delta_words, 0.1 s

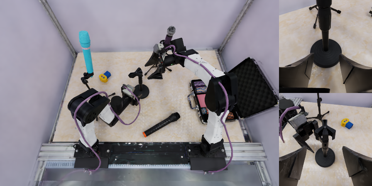R 24 638 496, -97 18 -16, -16 1 99, 85. L -51 793 447, 57 12 81, 82 0 -57, 65. Camera 862, -3 87 49, 100 4 0

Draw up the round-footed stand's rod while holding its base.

R right 0 tipaway 0 open 1 L right 2 up 11 away 1 tipaway 2 tipright 1 close 1
